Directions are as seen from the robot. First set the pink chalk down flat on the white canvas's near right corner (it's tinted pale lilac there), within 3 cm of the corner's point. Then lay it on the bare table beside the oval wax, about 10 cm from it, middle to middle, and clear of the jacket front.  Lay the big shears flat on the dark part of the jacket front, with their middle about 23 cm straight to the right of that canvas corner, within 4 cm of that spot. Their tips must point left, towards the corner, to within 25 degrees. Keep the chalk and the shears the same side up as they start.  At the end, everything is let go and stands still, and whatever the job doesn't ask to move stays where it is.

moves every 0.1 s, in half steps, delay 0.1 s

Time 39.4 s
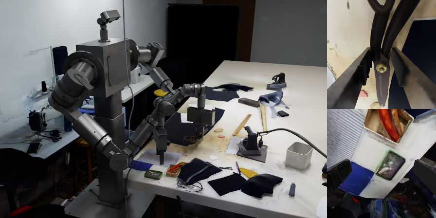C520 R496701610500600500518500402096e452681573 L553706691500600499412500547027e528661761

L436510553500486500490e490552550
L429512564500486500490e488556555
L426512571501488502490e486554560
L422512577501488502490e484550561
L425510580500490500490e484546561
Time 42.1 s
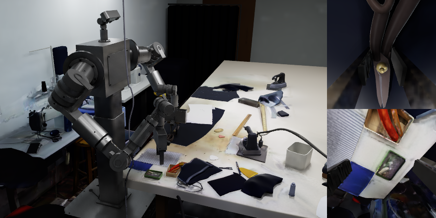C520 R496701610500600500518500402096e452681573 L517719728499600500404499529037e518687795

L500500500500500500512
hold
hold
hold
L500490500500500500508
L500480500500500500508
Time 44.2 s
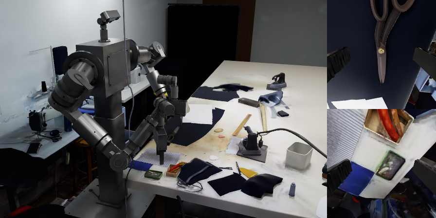C520 R496701610500600500518500402096e452681573 L517704728500600500404500529095e517684785

hold
hold
hold
hold
hold
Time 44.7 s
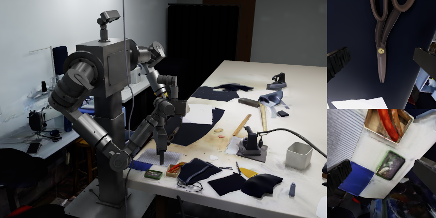C520 R496701610500600500518500402096e452681573 L517704728500600500404500529095e517684785

hold
hold
hold
hold
hold
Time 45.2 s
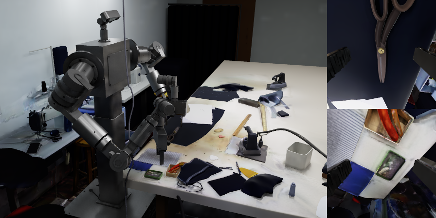C520 R496701610500600500518500402096e452681573 L517704728500600500404500529095e517684785

done
